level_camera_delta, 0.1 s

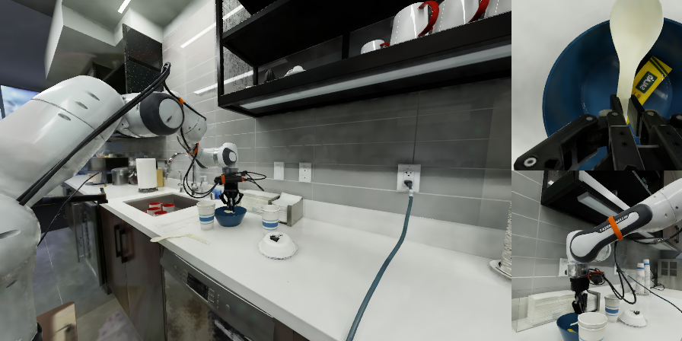R -124 286 848, 5 99 -12, -100 6 4, 12. Camera 359, 0 9 100, 100 0 0

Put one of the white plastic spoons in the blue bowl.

R501520514502500499488
